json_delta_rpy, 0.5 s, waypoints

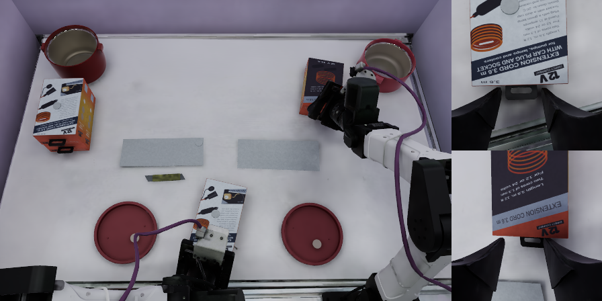R 479 -249 52, 79 8 -61, -20 -91 -37, 54. L 110 49 26, 75 -21 -63, -27 -96 -1, 58. Camera -2 28 854, 42 -3 -91, -3 -100 2

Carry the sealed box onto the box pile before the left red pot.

{"right": {"position": {"x": -9.4, "y": 0.4, "z": -24.1}, "rotation": {"roll": 0.2, "pitch": 2.4, "yaw": 0.0}, "grip": 0.64}, "left": {"position": {"x": 2.3, "y": -0.2, "z": -5.0}, "rotation": {"roll": 0.0, "pitch": 0.0, "yaw": 0.3}, "grip": 0.62}}
